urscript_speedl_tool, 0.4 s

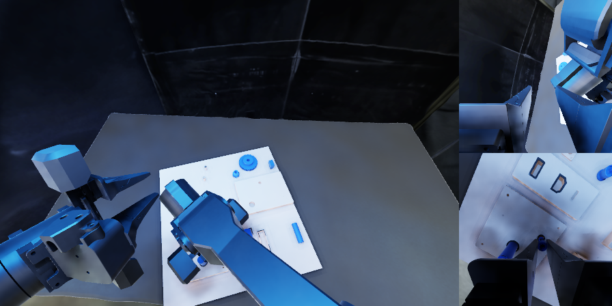R -64 515 96, -10 99 10, 71 0 71, 9. L -133 258 122, 52 39 76, 17 82 -54, 33. Camera 561, -3 82 57, 100 4 0

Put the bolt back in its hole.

speedl(in_tool([0.009, 0.015, -0.024, -0.01, -0.01, 0.05]), a=5) # right
rq_move(255) # right
speedl(in_tool([0.000, 0.000, 0.000, 0.00, 0.00, 0.00]), a=5) # left
rq_move(153) # left
